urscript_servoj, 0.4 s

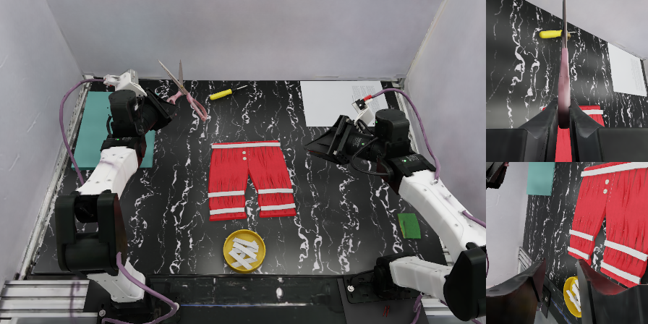R joints 8 66 46 -8 -37 45, 304 -144 219, 63 68 -38, 13 -57 -81, 34. L joints -1 93 62 11 19 -34, 474 210 206, 88 -36 -30, -10 -77 63, 9. Camera -171 92 945, 52 -7 -85, -10 -100 2
servoj([0.1438, 1.1453, 0.8013, -0.1447, -0.6385, 0.7862]) # right
rq_move(161) # right
servoj([-0.0260, 1.6221, 1.0854, 0.1910, 0.3372, -0.5965]) # left
rq_move(230) # left

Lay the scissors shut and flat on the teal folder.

servoj([0.1482, 1.1471, 0.8713, -0.2997, -0.4160, 0.4341]) # right
servoj([0.0728, 1.6938, 1.2884, -0.1267, 0.2231, -0.2093]) # left
rq_move(255) # left
